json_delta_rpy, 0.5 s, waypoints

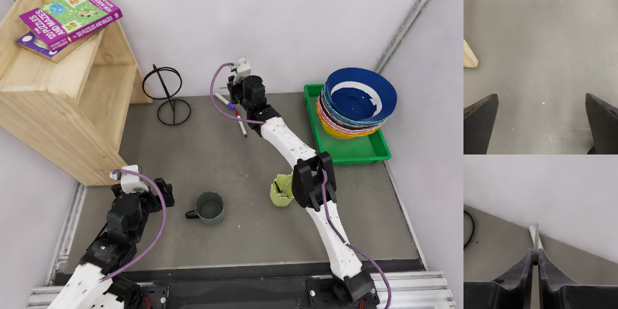R 679 -4 165, 90 40 -16, 41 -91 0, 4. L 293 239 144, 92 -2 -39, 5 -99 16, 86. Camera 12 7 834, 49 -1 -87, -3 -100 -1

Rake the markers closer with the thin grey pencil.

{"right": {"position": {"x": 12.1, "y": -3.8, "z": -48.3}, "rotation": {"roll": -1.2, "pitch": 2.4, "yaw": -0.8}, "grip": 0.00}, "left": {"position": {"x": 0.1, "y": 0.1, "z": 0.2}}}
